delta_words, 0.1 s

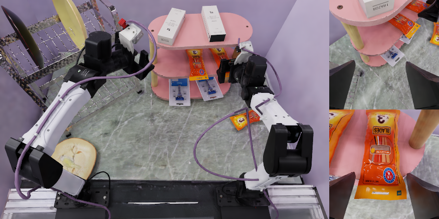R 277 741 650, -22 34 91, 97 0 24, 87. L -66 596 565, 69 28 67, 70 0 -71, 86. Camera 958, 1 85 52, 100 -1 0

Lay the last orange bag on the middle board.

R up 3 open 1 L right 33 down 31 near 3 tipnear 1 cw 1 tipleft 1 open 1
